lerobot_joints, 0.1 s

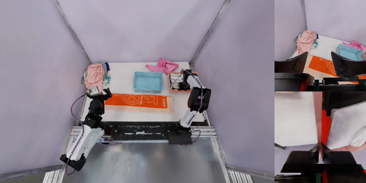R joints -10 108 79 -56 4 -98, 362 -413 75, 9 -8 -99, 100 -3 9, 5. L joints -24 25 33 -10 -34 -10, 250 296 287, 98 19 -4, 19 -97 15, 89. Camera -143 14 986, 48 3 -88, 0 -100 -3
{"right_j1.pos": -9.9, "right_j2.pos": 107.9, "right_j3.pos": 79.3, "right_j4.pos": -55.6, "right_j5.pos": 3.8, "right_j6.pos": -97.9, "right_grip.pos": 5, "left_j1.pos": -23.5, "left_j2.pos": 25.3, "left_j3.pos": 32.5, "left_j4.pos": -9.7, "left_j5.pos": -34.5, "left_j6.pos": -9.6, "left_grip.pos": 100}

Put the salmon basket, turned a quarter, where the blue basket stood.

{"right_j1.pos": -10.4, "right_j2.pos": 108.5, "right_j3.pos": 77.5, "right_j4.pos": -51.0, "right_j5.pos": -1.2, "right_j6.pos": -98.8, "right_grip.pos": 0, "left_j1.pos": -23.5, "left_j2.pos": 25.3, "left_j3.pos": 32.5, "left_j4.pos": -9.7, "left_j5.pos": -34.5, "left_j6.pos": -9.6, "left_grip.pos": 100}
